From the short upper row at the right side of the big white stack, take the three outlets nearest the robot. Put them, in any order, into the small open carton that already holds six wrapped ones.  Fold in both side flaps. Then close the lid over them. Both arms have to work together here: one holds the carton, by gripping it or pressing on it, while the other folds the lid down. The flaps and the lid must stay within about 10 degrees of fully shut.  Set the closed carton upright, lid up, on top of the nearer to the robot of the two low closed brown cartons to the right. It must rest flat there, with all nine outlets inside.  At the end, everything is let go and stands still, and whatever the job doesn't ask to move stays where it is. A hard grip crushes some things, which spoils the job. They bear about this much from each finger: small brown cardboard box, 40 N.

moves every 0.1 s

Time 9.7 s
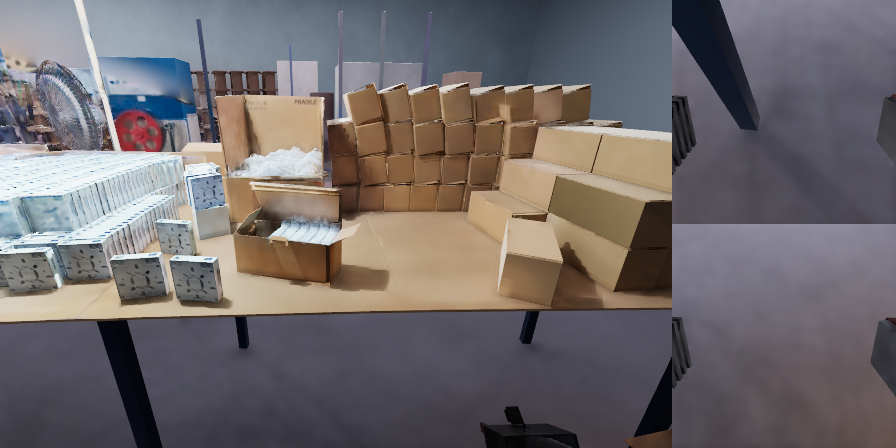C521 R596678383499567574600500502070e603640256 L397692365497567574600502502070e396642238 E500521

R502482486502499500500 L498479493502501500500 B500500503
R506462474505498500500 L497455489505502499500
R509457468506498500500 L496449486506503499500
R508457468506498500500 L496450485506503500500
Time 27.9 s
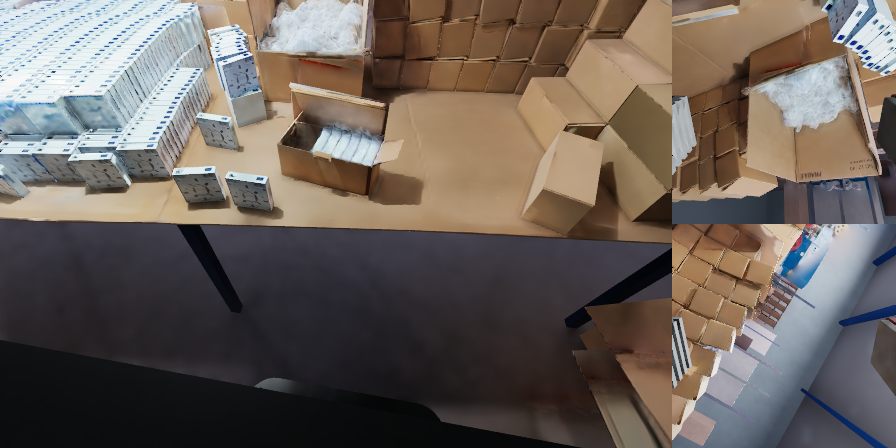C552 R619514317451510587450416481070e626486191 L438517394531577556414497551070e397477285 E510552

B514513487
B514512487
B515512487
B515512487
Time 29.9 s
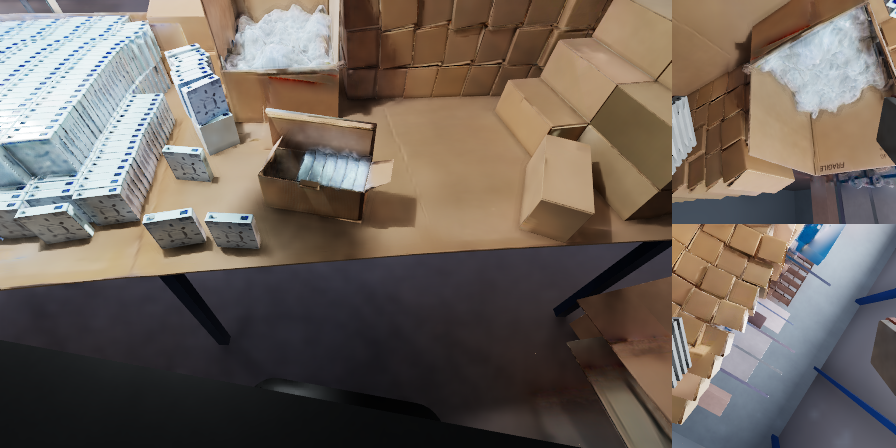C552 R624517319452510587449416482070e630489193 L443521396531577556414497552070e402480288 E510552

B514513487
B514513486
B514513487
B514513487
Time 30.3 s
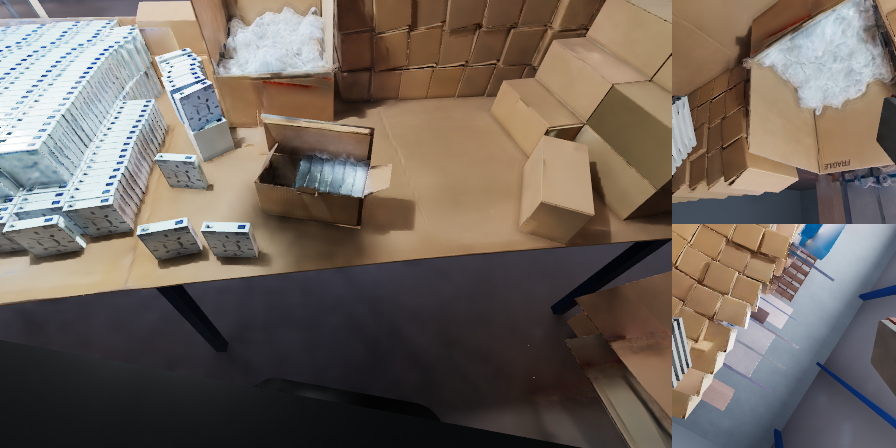C552 R623517315450510586450416481070e631490190 L441521390531577556414497551070e401481281 E510552

B514513487
B514513487
B514513487
B514513487
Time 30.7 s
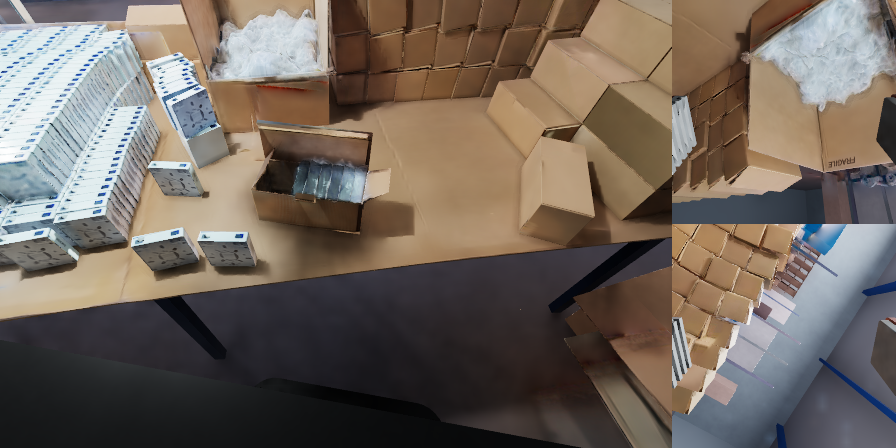C552 R624517317451510586450416481070e631490191 L443521393531577556414497551070e402480284 E510552

B514513487
B514513487
B514513487
B514513487
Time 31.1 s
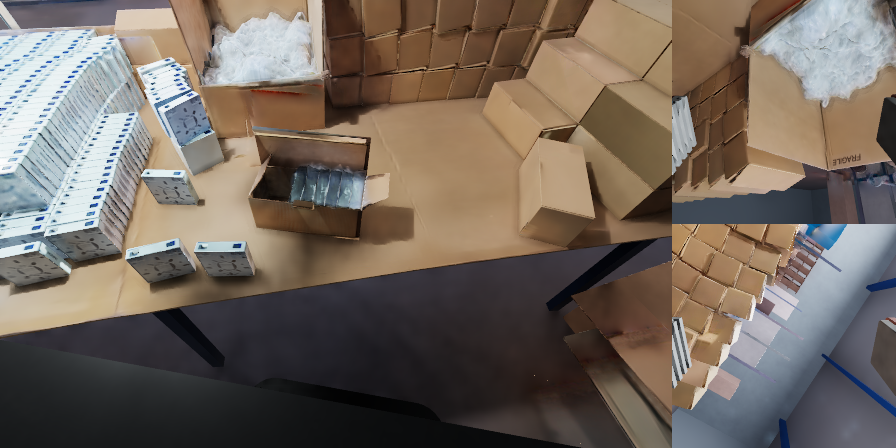C552 R624519315451510587450416481070e630491189 L443523392531577556414497551070e402482283 E510552

B514513487
B514513487
B514513487
B514513487
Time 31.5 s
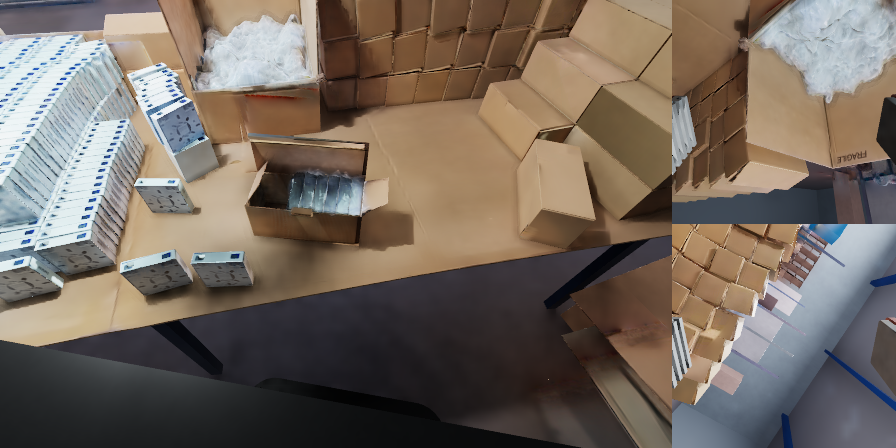C552 R622518314452510587449416482070e626491188 L441522392532577556415497552070e399482284 E510552

B514513487
B514513487
B514513487
B514512487
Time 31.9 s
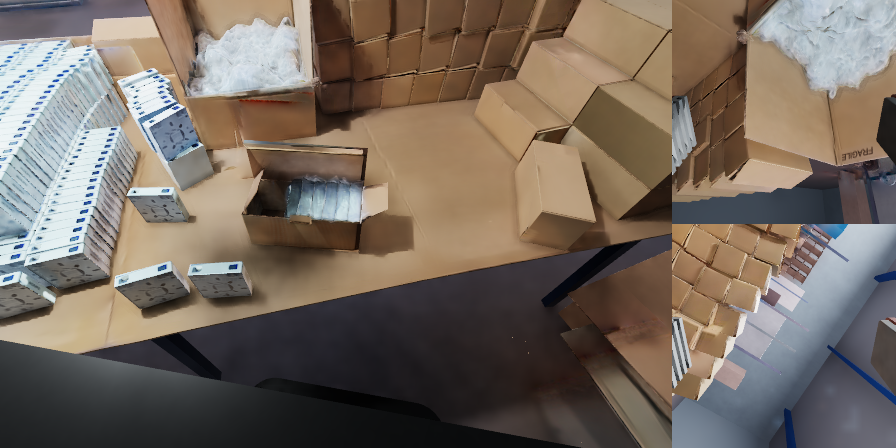C553 R624518314452510587449416482070e629491188 L443522392531577556415497552070e401481284 E510552

B514512487
B514513487
B514513487
B514513487
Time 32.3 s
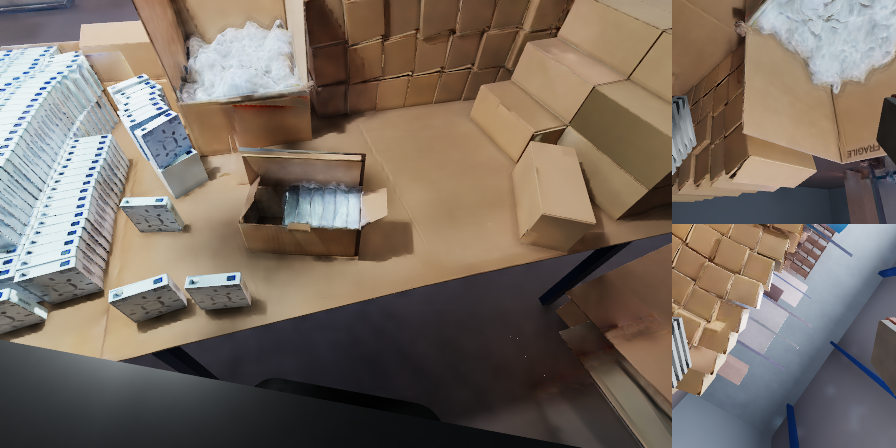C552 R625520315451510587450416481070e631493189 L444524392531577556414497552070e402483283 E510552

B514513488
B513513487
B513513487
B513513487
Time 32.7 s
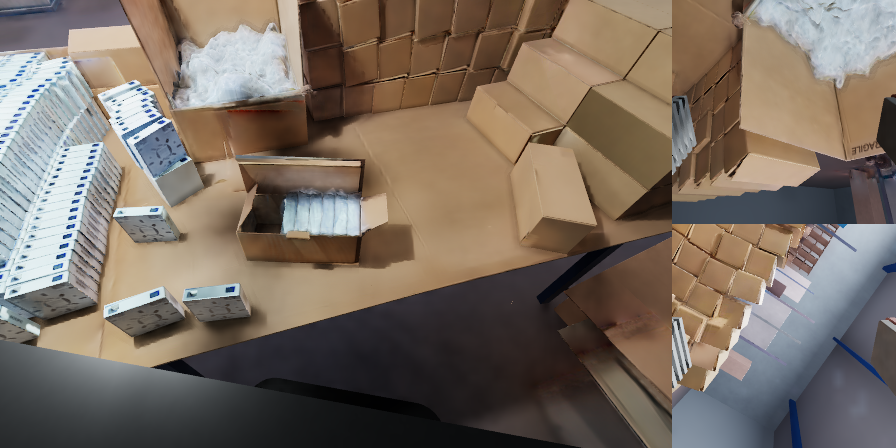C552 R628521318450510586450416481070e636493192 L446524393530577556414497550070e406484283 E510552

B514513487
B514513487
B514513487
B510510491
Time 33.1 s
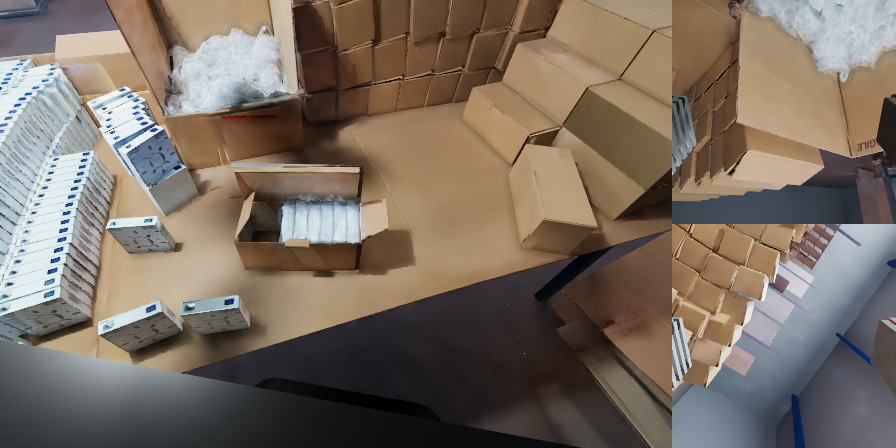C553 R620519313451510587450416481070e627492188 L439523390531577556414497551070e398482280 E510552

B506506495
hold
hold
hold
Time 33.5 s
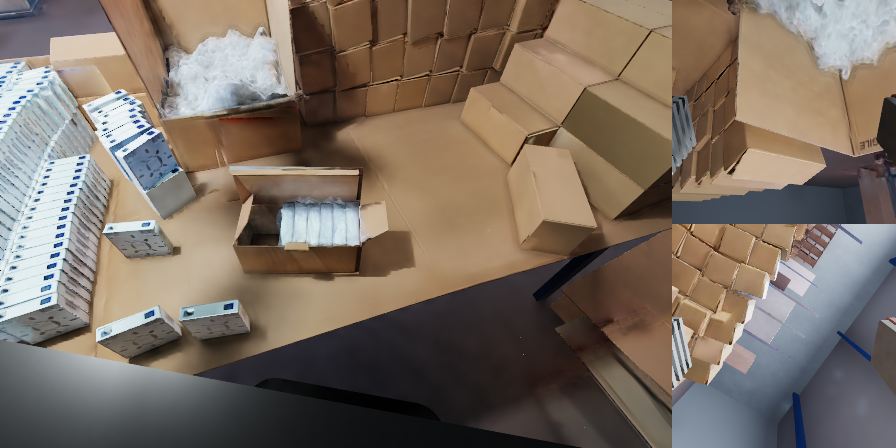C552 R620521318451510587450416481070e627493193 L439525394531577556414497551070e398484285 E510552

hold
L498505499498500501500e501500502
L491521496495499505500e499502504
L482540491491497509500e496503506
L474555485488497512500e494504507
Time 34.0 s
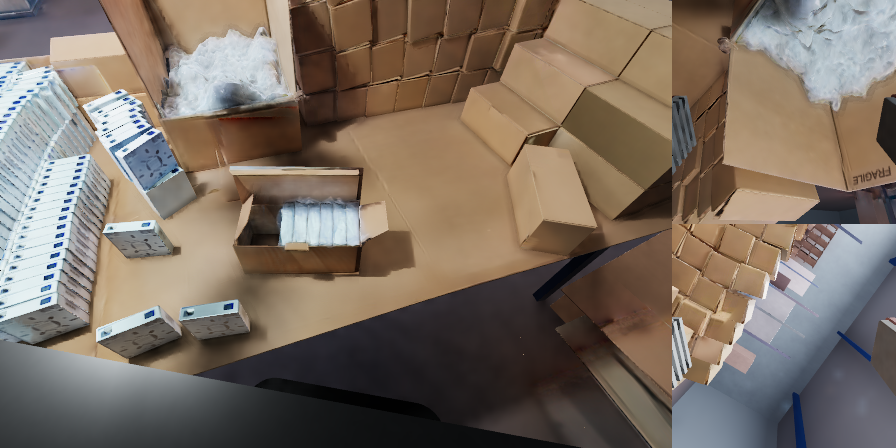C552 R620521318451510587450416481070e627493193 L433536391521584549413494549070e397485287 E510552

L467563479486497515500e492505509
L461565474485497517500e491506511
L457563471485498519500e491507511
L456557470487499519500e491507511
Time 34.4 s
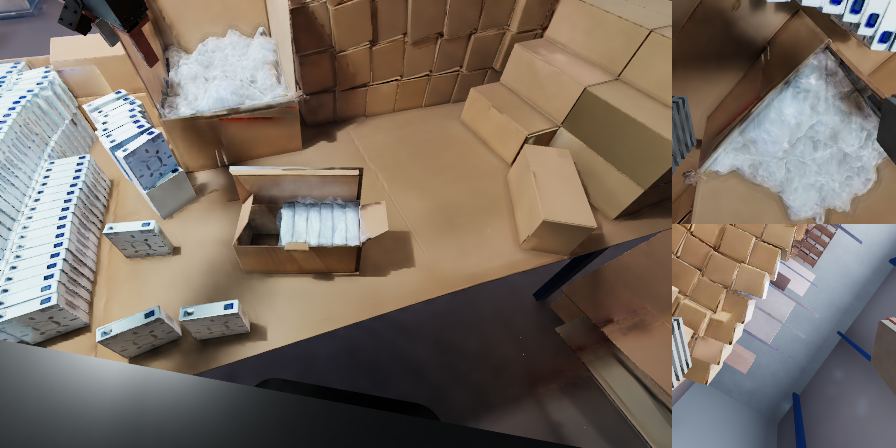C552 R620521318451510587450416481070e627493193 L416564380496595530414482548070e393488291 E510552

L457548472489501519500e491507510
L460538475490501518500e492507510
L466529480493501515500e493506509
L475519486495502511500e494504506
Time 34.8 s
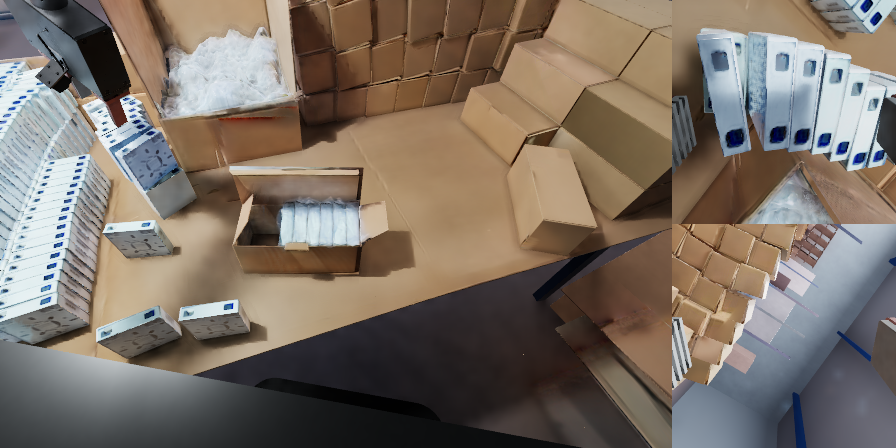C552 R620521318451510587450416481070e627493193 L401579370474595518421468553070e390490295 E510552

L486510492497501506500e497503504
L495504497e499501502
hold
hold
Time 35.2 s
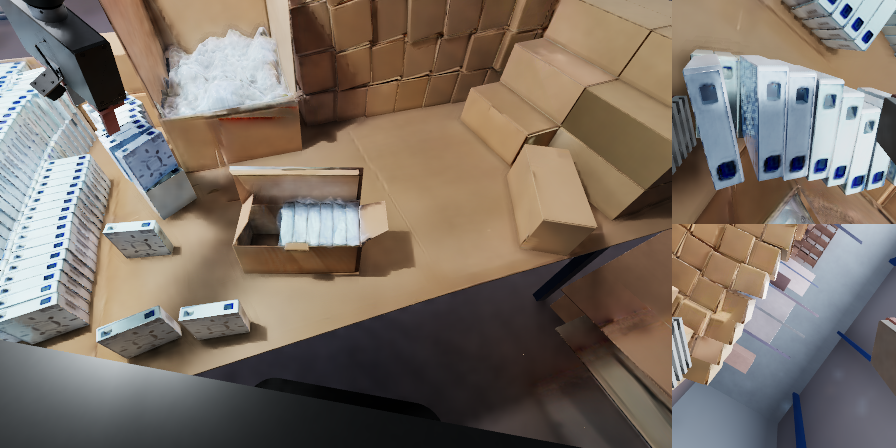C552 R620521318451510587450416481070e627493193 L399580369470594516422466553070e389491296 E510552

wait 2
L502505500501501500500
L504511499501503500500
L504509499
L504509499501502499500
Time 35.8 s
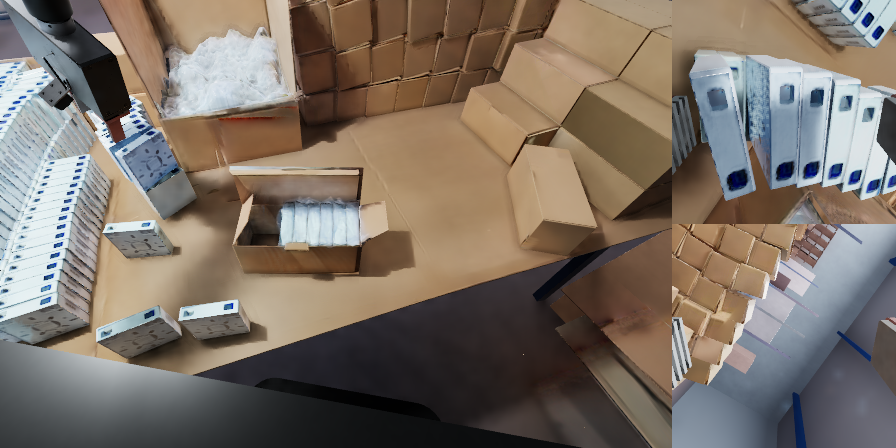C552 R620521318451510587450416481070e627493193 L400584368471594518424466555070e389491296 E510552

L505511499
L504508500501502499500
L504509500
L504512499501503499500
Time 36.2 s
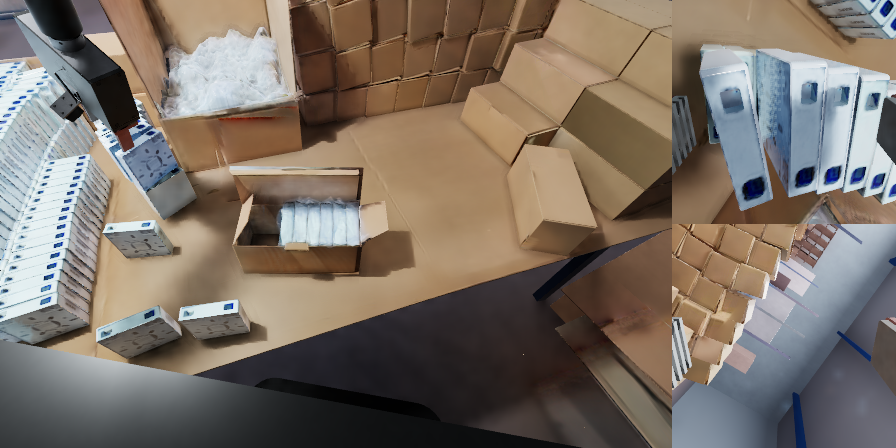C552 R620521318451510587450416481070e627493193 L402589368473594520425466557070e388492296 E510552

L503509499
L502509500
L501512500
L500510500
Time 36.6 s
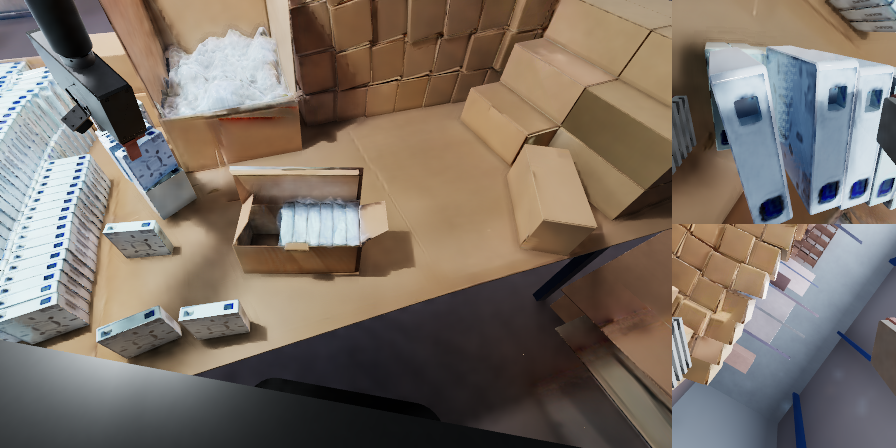C552 R620521318451510587450416481070e627493193 L402593367474594521426467558070e388492297 E510552

L498507502
L497506503
L495503504
L493501506
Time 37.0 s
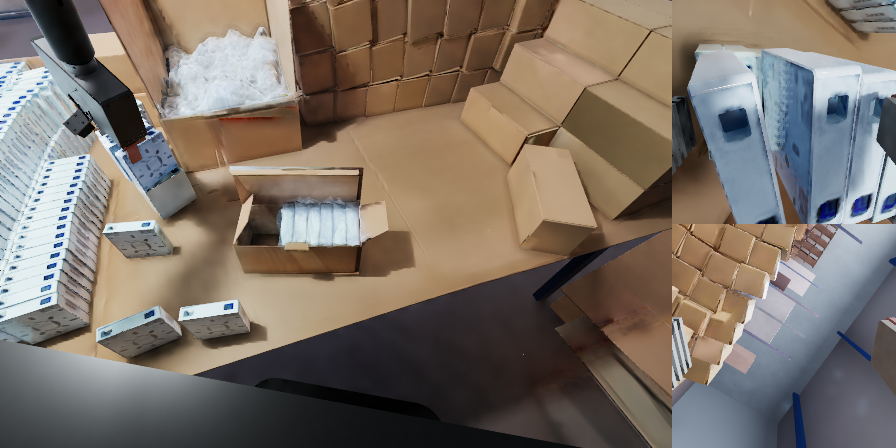C552 R620521318451510587450416481070e627493193 L401595369473594520426466558070e388493299 E510552

L492500506
L492500506
L493500506
L493500506
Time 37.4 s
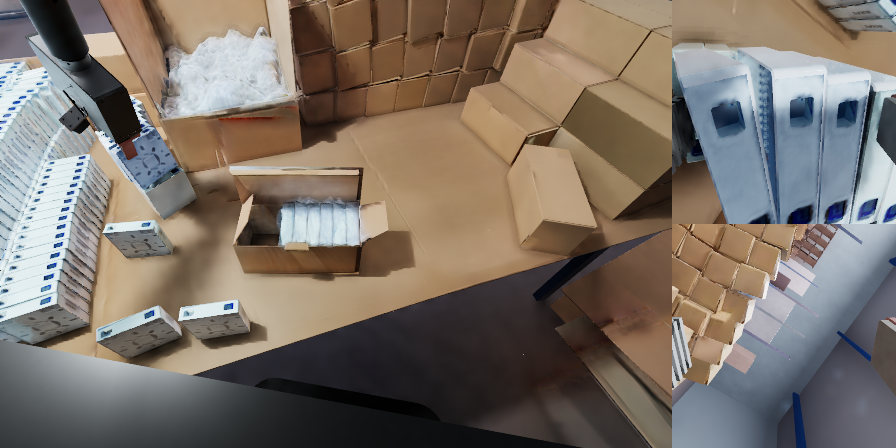C552 R620521318451510587450416481070e627493193 L398595371474594521426466558070e386494300 E510552

L499499501
L505499496
L506498495
L506498495
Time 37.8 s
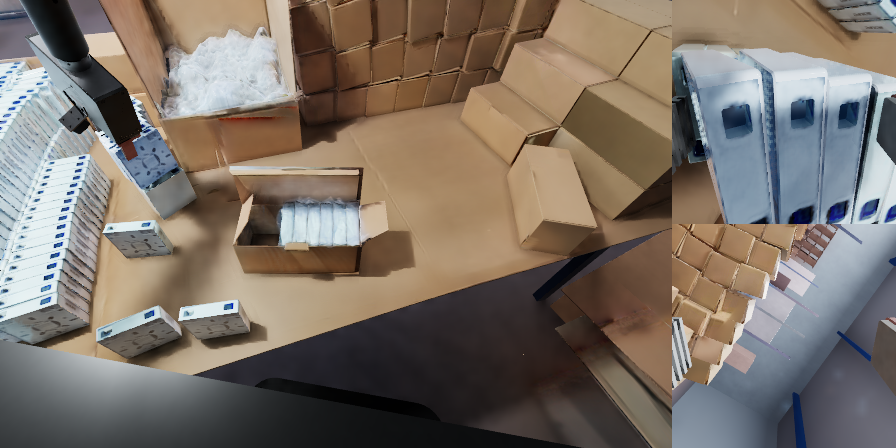C552 R620521318451510587450416481070e627493193 L398595371473594521426466558070e386494299 E510552

L505488497
L504478498
L506470501497500503500
L509467503494500505500
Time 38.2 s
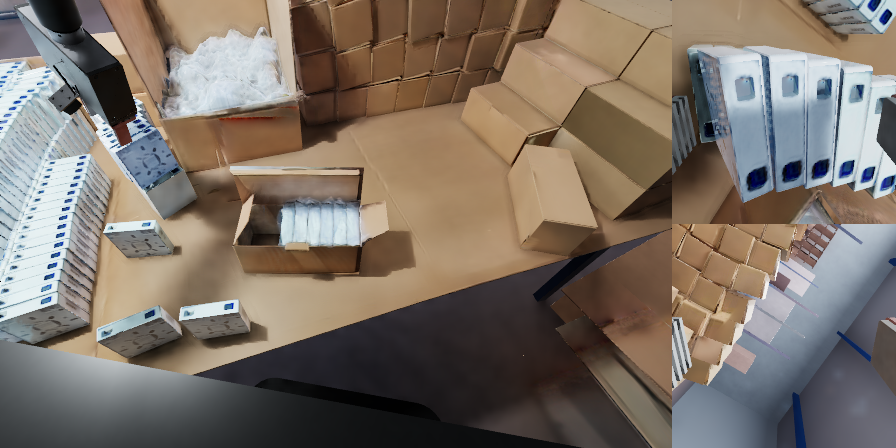C552 R620521318451510587450416481070e627493193 L400587370472594519426466558070e389492298 E510552

L507482502496500503500
L502496500
hold
hold
hold
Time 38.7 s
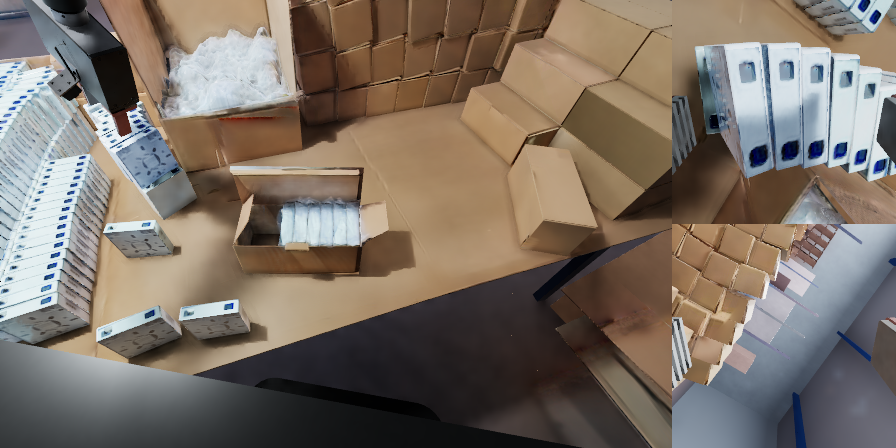C552 R620521318451510587450416481070e627493193 L402582371469594516427466560070e393492299 E510552

L503502505502500502467
L506503510504500503467
L505503508503500502477
L505503508503500502489
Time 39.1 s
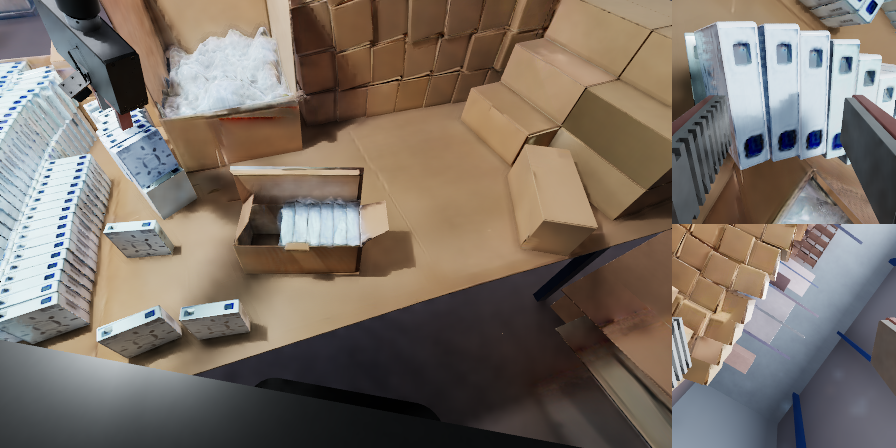C552 R620521318451510587450416481070e627493193 L404583373466592519428462558041e396493300 E510552

L506503511504500503500
L505503508503500503500
L505503508503500503500
L506503511503501503500
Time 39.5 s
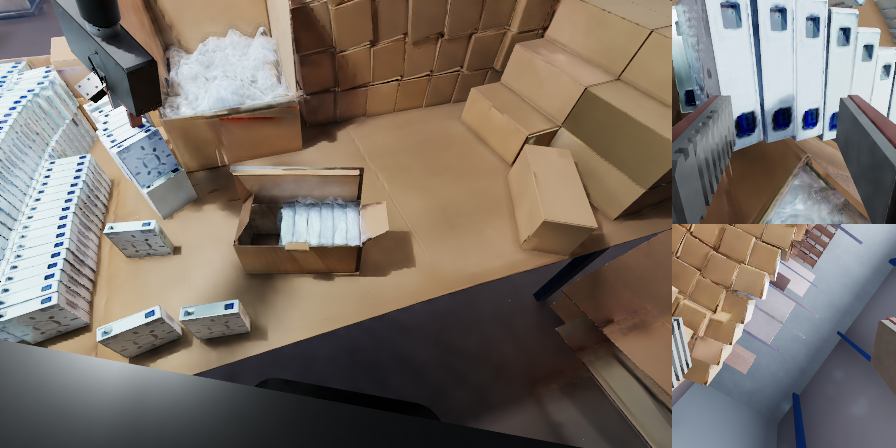C552 R620521318451510587450416481070e627493193 L406585377462590523430456556039e401493301 E510552

L505502508502501502500
L505503508503500503500
L506504511504500503500
L505503508503500502500
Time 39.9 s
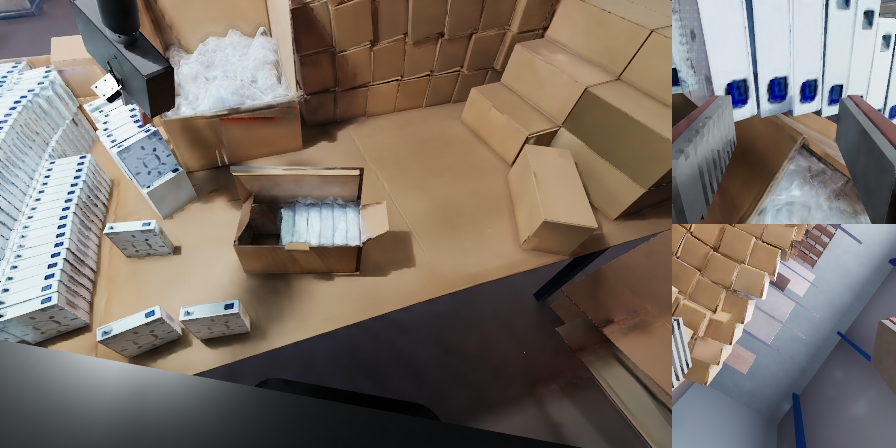C552 R620521318451510587450416481070e627493193 L408586381459587527432451554039e406495303 E510552

L505503508503500503500
L506504510504500504500
L504504507503500502500
L504505507
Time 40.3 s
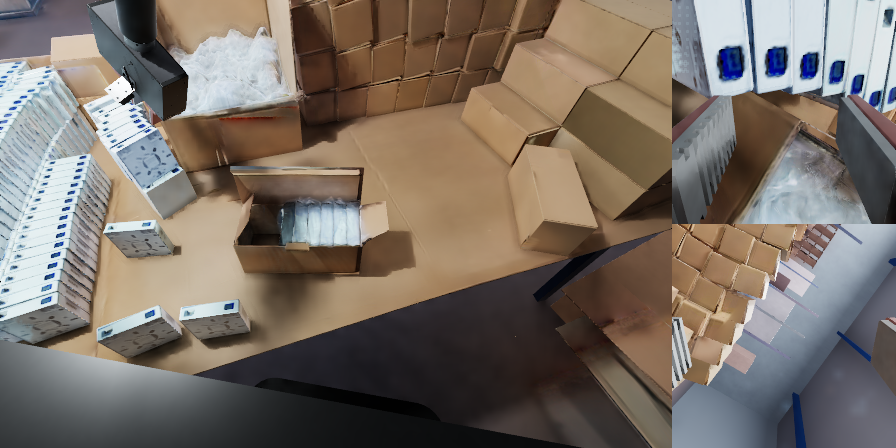C552 R620521318451510587450416481070e627493193 L410588384456584531433446552039e411496305 E510552

L505508508
L503507506
L502508504
L502511504
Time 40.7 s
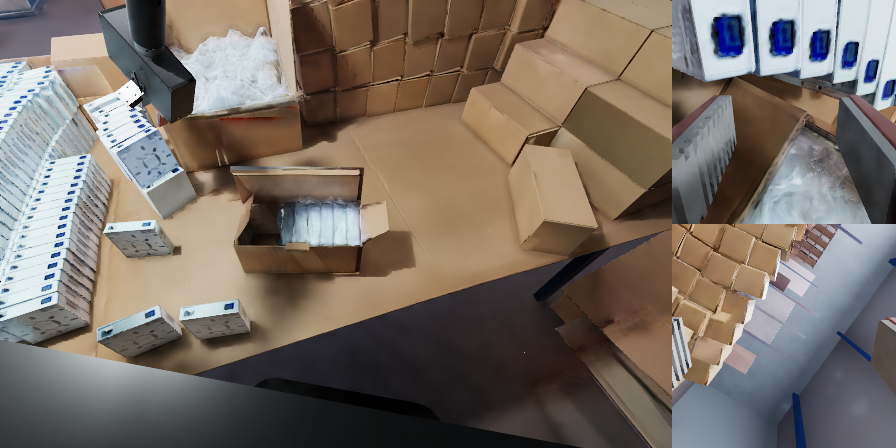C552 R620521318451510587450416481070e627493193 L411591387456584531433446552039e413498307 E510552

L502508503
L500509501
L499512501
L500509500
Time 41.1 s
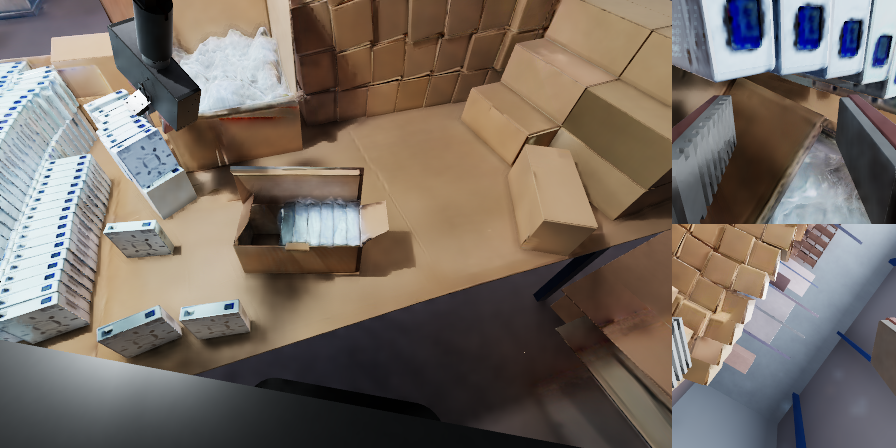C552 R620521318451510587450416481070e627493193 L412596387456584531433446551039e413500309 E510552

L500509500
L499513500
L499510500
L499507499
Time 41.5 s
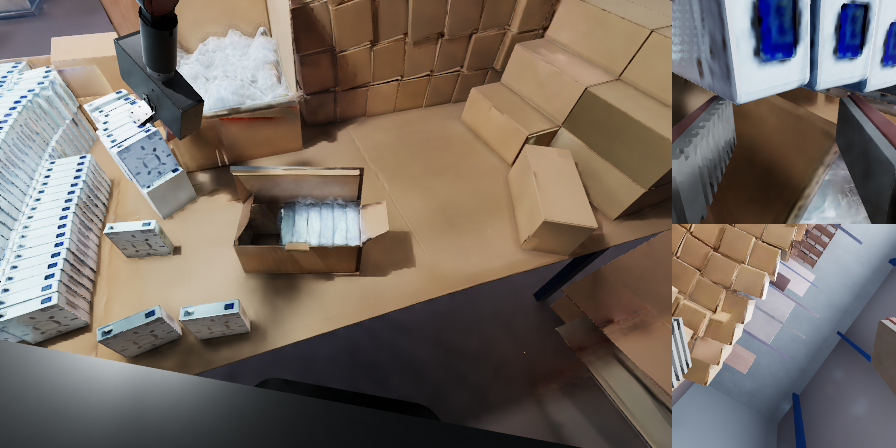C552 R620521318451510587450416481070e627493193 L411600387456584531433446552039e414501310 E510552

L498507498
L496504496
L495500494
L495499494
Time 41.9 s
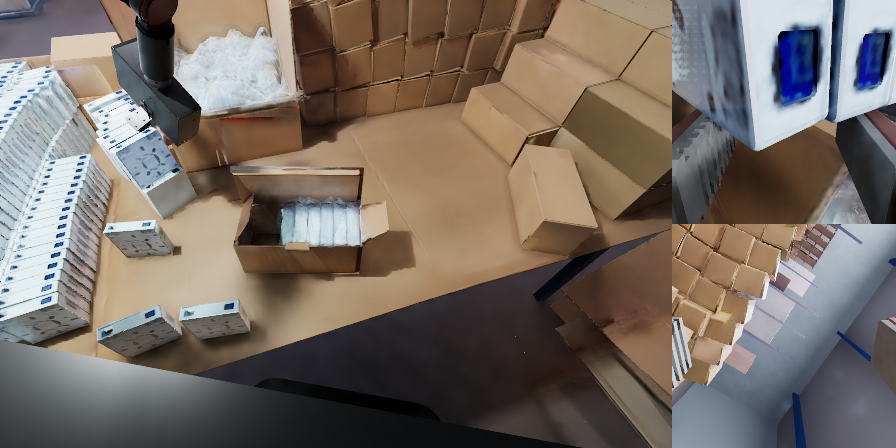C552 R620521318451510587450416481070e627493193 L410601385456584531433446552039e413501309 E510552

L495499494
L498499497
hold
L502500502
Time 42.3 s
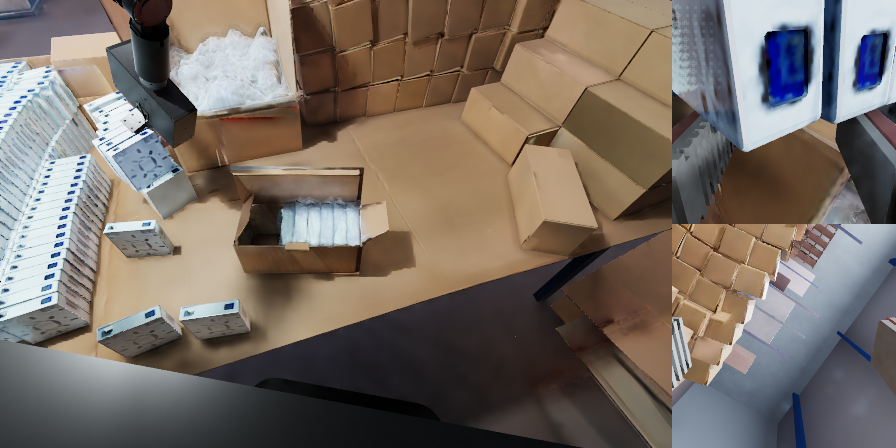C552 R620521318451510587450416481070e627493193 L409601384456584531433446552039e413500308 E510552

L504500503
L503489502
L502478500
L502473499
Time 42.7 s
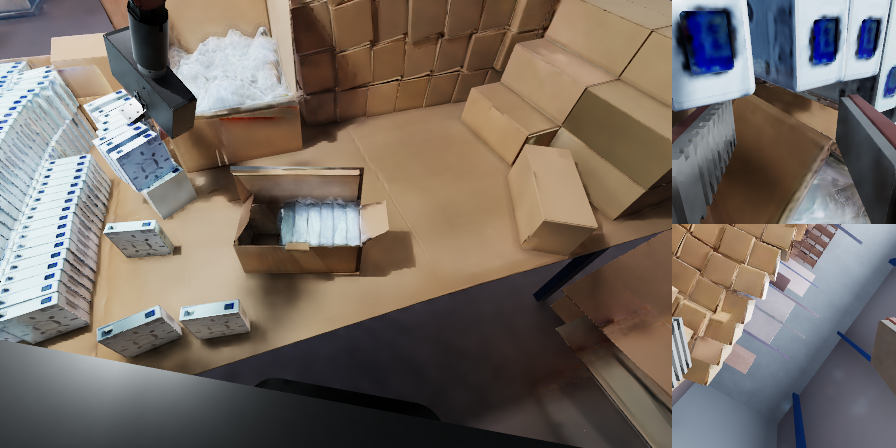C552 R620521318451510587450416481071e627493193 L410596385456584531434446552039e412498307 E510552

L502473499
L500478495
L497483491
L497491494
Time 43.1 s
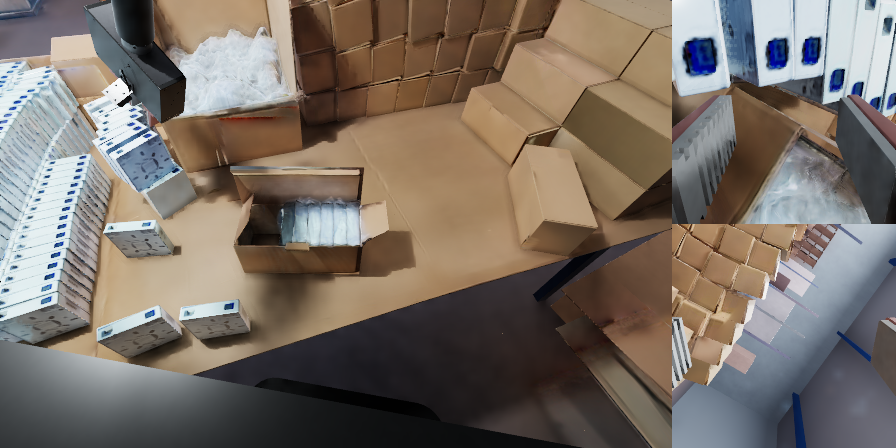C552 R620521318451510587450416481071e627493193 L410587383456584532433446551039e411495303 E510552

L499497499
hold
hold
L496500495498500498531
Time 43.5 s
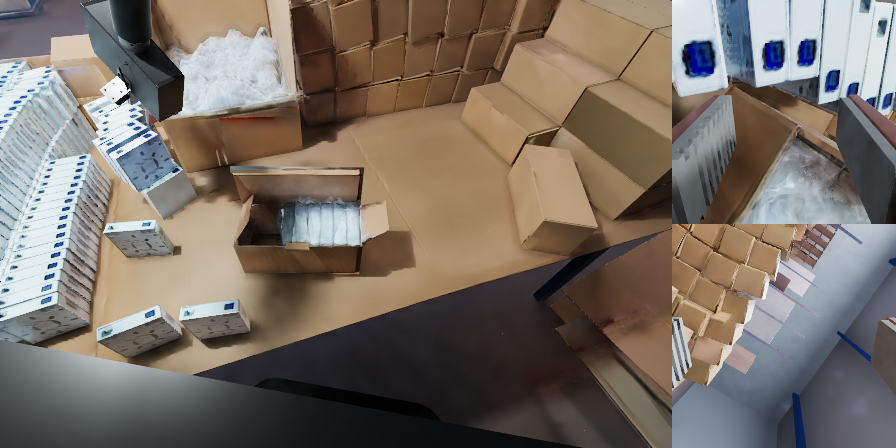C552 R620521318451510587450416481071e627493193 L409587382456584531433447552043e409494303 E510552

L492499491497500496531
L493499492497500496522
L493499492497500495510
L492499490497500495500
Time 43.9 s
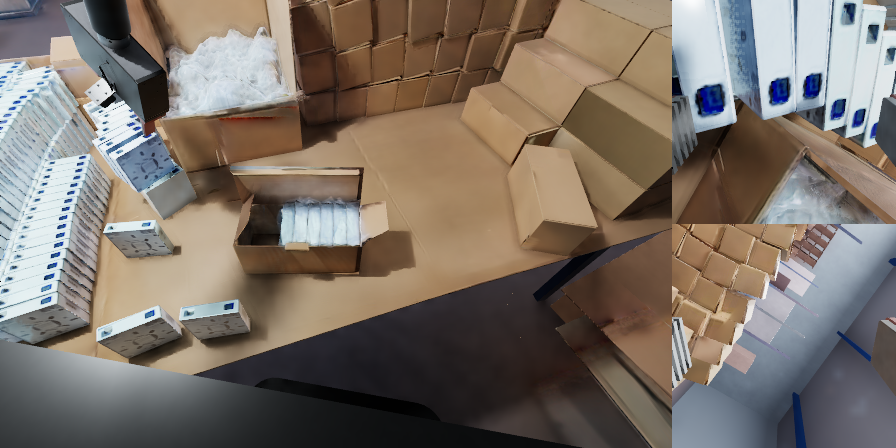C552 R620521318451510587450416481071e627493193 L407587379461588528431452554069e403493302 E510552

L493499492497500496500
L493500492497500496500
L492500491497500495500
L493499492497500495500
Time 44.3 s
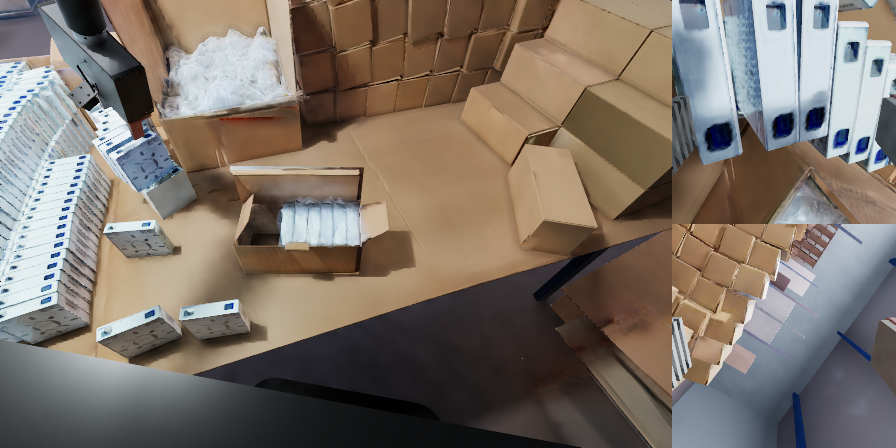C552 R620521318451510587450416481071e627493193 L403587375467591524428460556069e395493300 E510552

L494499493497499496500
L494499493498499496500
L494499493498500496500
L495499494498500497500
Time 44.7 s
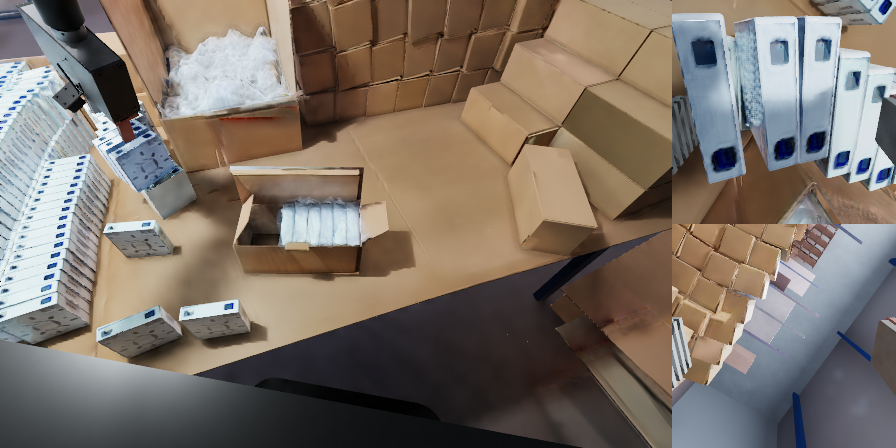C552 R620521318451510587450416481071e627493193 L401587372473594520425466557069e388493298 E510552

L496500495498500497500
L496500495498500497500
L496499495
L496499496499500498500
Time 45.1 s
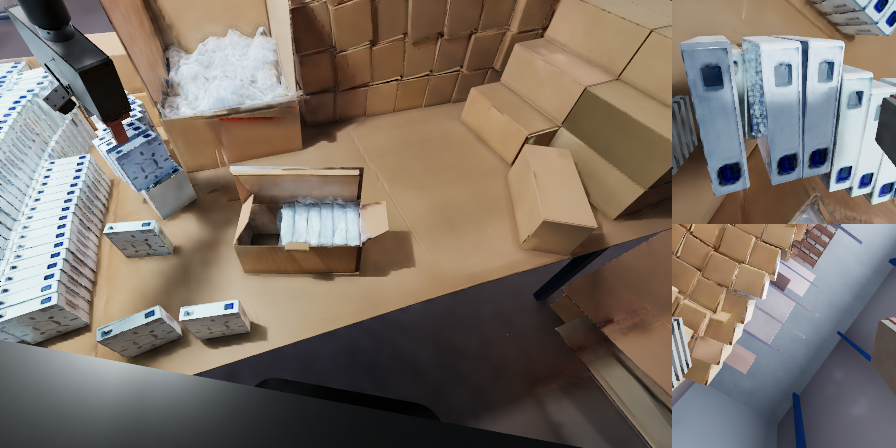C552 R620521318451510587450416481071e627493193 L399587370476596518424470558069e385493297 E510552

L497500496498500498500
L497500497
L498499498499500499500
L498499498499500498500
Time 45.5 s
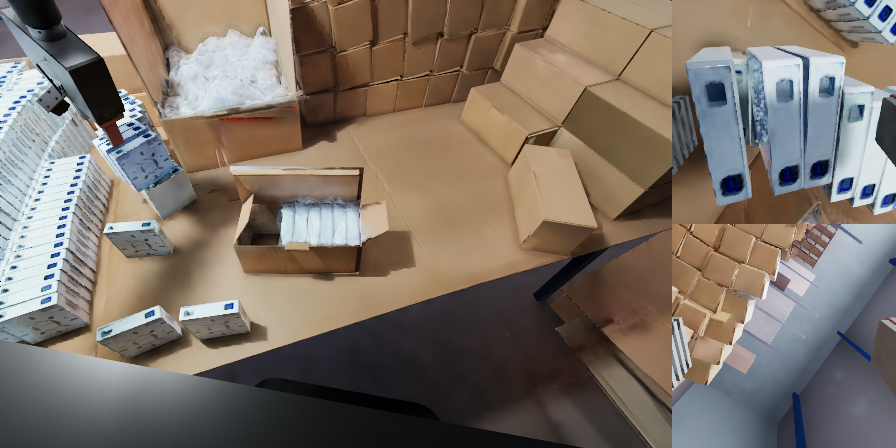C552 R620521318451510587450416481071e627493193 L398587368478596515424473559069e382493297 E510552

L498500497
L498500497499500498500
L498499498
L497499498
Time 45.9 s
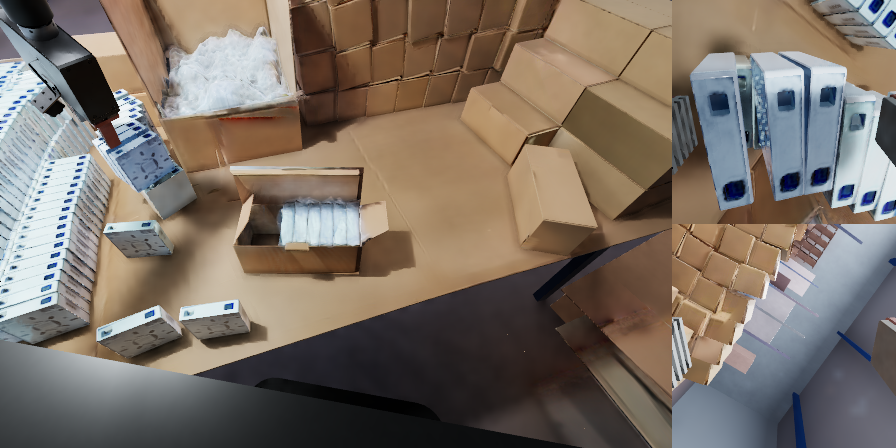C552 R620521318451510587450416481071e627493193 L397587367480597514423476559069e380494296 E510552

L497500497499500499500
L498500497499500498500
L498499497
L498499497499500499500
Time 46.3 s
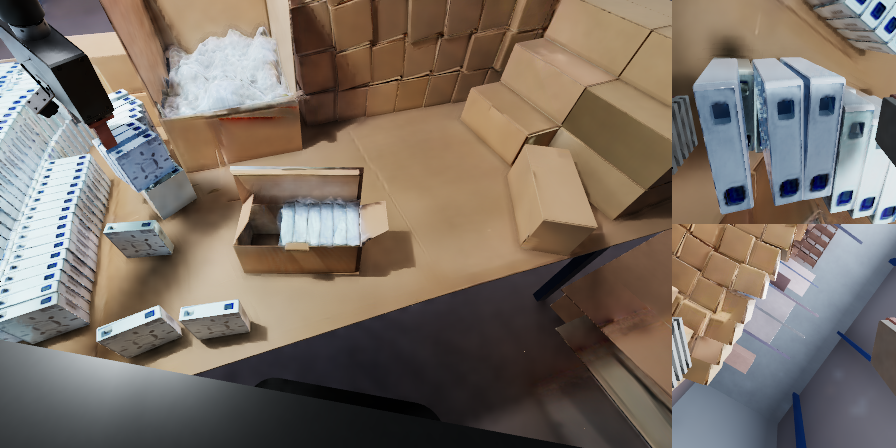C552 R620521318451510587450416481071e627493193 L396587366482598513422478559069e378494295 E510552

L498500498499500498500
hold
hold
hold
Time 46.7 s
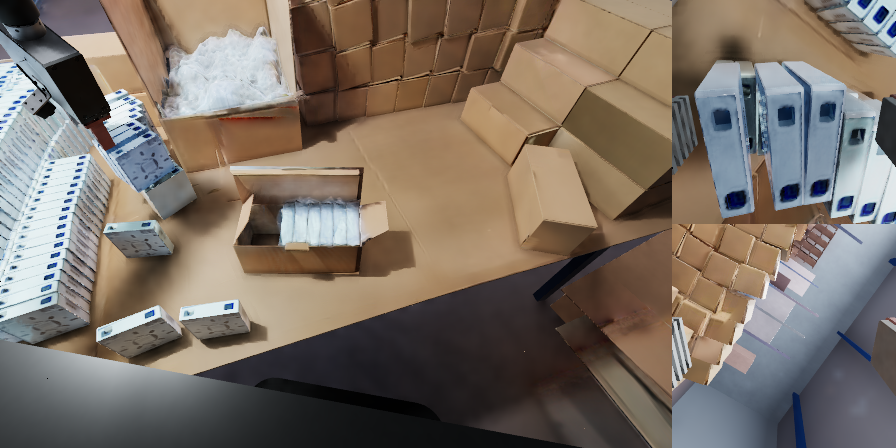C552 R620521318451510587450416481071e627493193 L395587366484598513422479559069e377495295 E510552

hold
L501503498
L503506497
L504507497
L502504498
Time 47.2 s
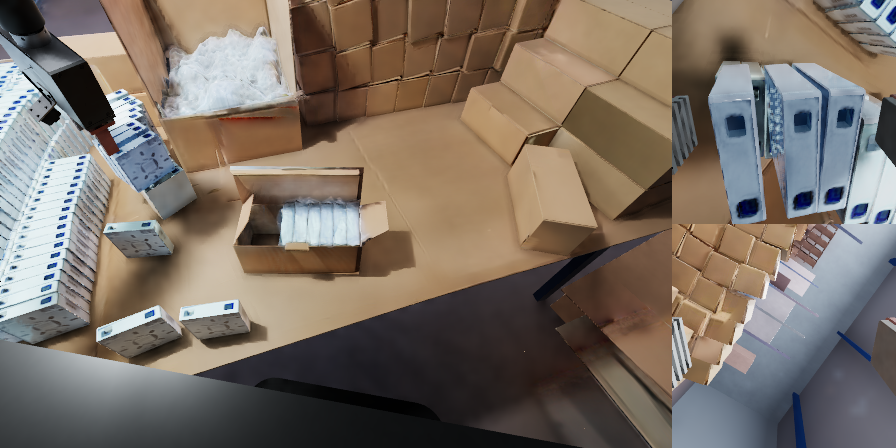C552 R620521318451510587450416481071e627493193 L397589364484598513422480559069e377495295 E510552

L501504498
L502507498
L502508498
L500509500
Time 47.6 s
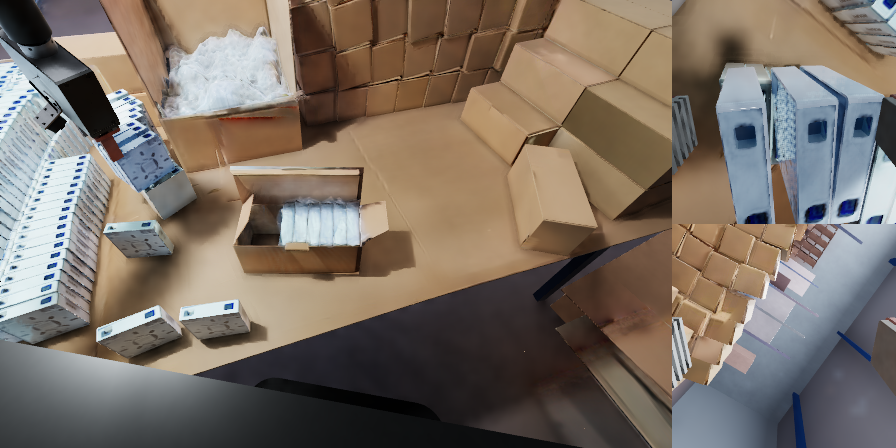C552 R620521318451510587450416481071e627493193 L397592364484598513422480559069e377495296 E510552

L499509501
L499507501
L497504502
L495502503
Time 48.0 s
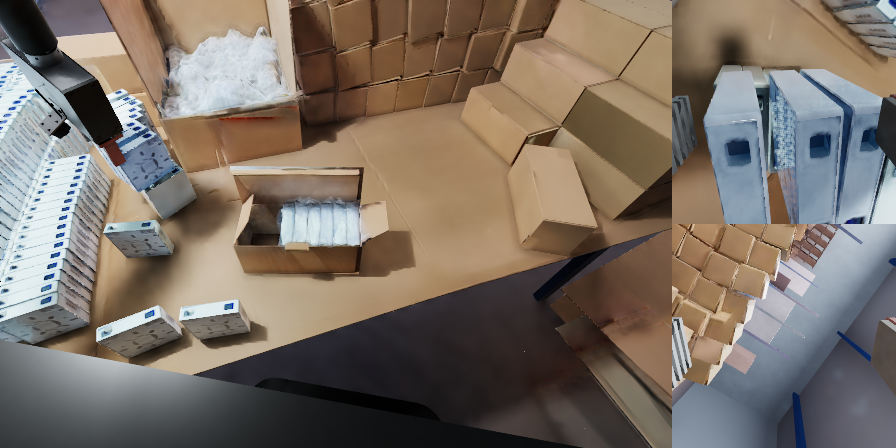C552 R620521318451510587450416481071e627493193 L396594364484598512422480559069e376496297 E510552

L495501504499499500500
L496500503
L496501502
L497500502
